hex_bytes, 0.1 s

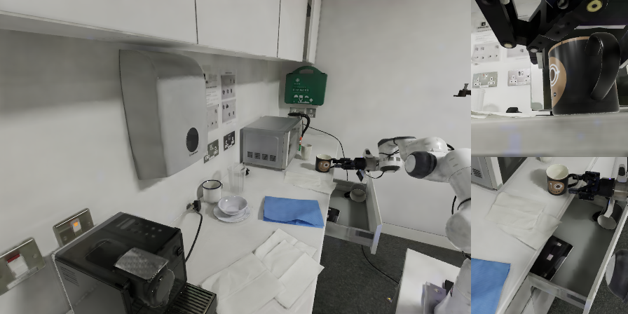R 594 535 1279, -96 9 26, 26 3 96, 76. Camera 591, 0 36 93, 100 1 0

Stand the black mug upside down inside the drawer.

8018007EF8007FE80B798
